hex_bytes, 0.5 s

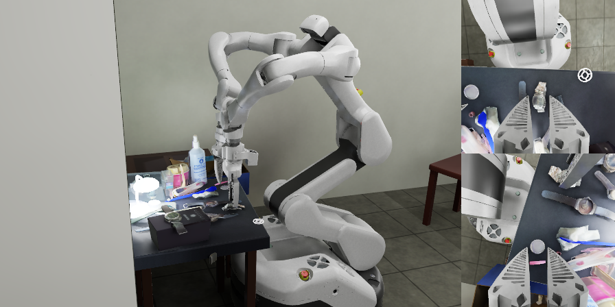R -24 834 1965, 0 100 0, -87 0 -50, 45. L 11 842 1766, 0 100 1, 24 1 -97, 48. Camera 877, 0 34 94, 100 0 0

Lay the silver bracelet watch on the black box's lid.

8008008008008008009B47FE7F487E8008008009A3
